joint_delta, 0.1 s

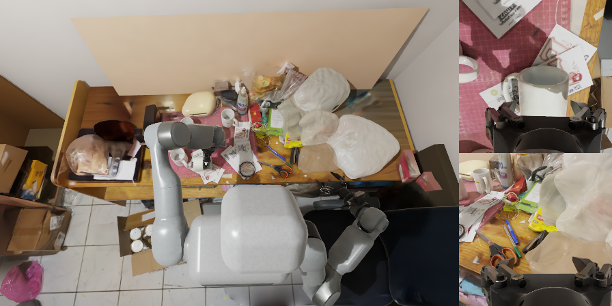R joints 84 -73 -86 116 3 -28 -80, 300 -448 176, 74 32 -59, 41 -91 2, 89. L joints -50 -87 128 -88 -75 37 36, 425 173 74, -12 26 -96, -99 -3 11, 88. Camera 14 16 1320, 35 1 -94, -2 -100 -2

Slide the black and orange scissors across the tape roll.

L450495490484499504537501
